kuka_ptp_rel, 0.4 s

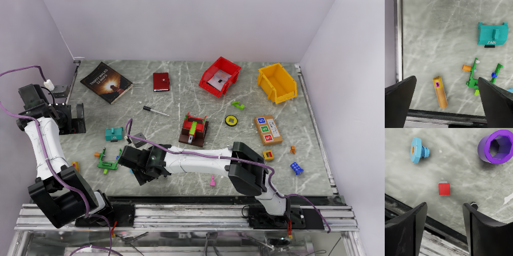R joints 77 124 101 -45 19 39, 144 157 61, 40 28 -87, 56 -83 0, 53. L joints 31 73 65 -50 13 22, 264 432 170, 56 6 -82, 11 -99 0, 90. Camera -200 28 953, 52 -3 -85, 0 -100 3

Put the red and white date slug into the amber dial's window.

R: PTP_REL {A1 -0.05, A2 0.00, A3 -0.05, A4 0.09, A5 -0.10, A6 -0.09}
R: GRIP(53.1)
L: PTP_REL {A1 0.00, A2 0.00, A3 0.00, A4 0.08, A5 0.00, A6 0.00}
L: GRIP(90.4)
